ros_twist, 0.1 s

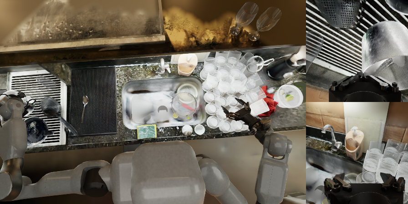R 304 -441 420, 75 33 -57, 41 -91 1, 89. L 475 771 313, 50 40 -77, -63 77 -1, 2. Camera 111 -14 1377, 23 -2 -97, -8 -100 0

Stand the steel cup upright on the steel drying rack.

right_twist: {linear: {x: 0.000, y: 0.000, z: 0.000}, angular: {x: 0.00, y: 0.00, z: 0.00}}
right_gripper: {position: 0.089}
left_twist: {linear: {x: 0.000, y: 0.000, z: 0.000}, angular: {x: 0.00, y: 0.00, z: 0.00}}
left_gripper: {position: 0.000}
